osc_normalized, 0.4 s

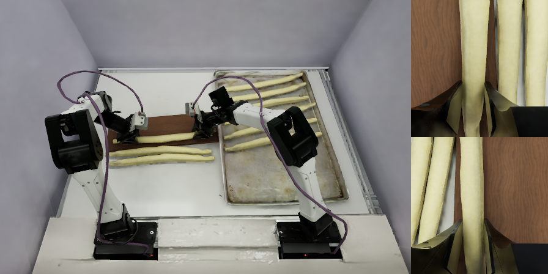R 375 84 40, -10 85 -52, 99 11 -2, 27. L 355 310 38, 3 -63 -77, -100 -6 1, 28. Camera -109 45 859, 50 -1 -87, -1 -100 1

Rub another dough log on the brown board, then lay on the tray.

[0.001, 0.002, 0.000, 0.006, 0.002, 0.004, 0.72, -0.002, 0.000, 0.002, -0.002, 0.004, -0.008, 0.71]
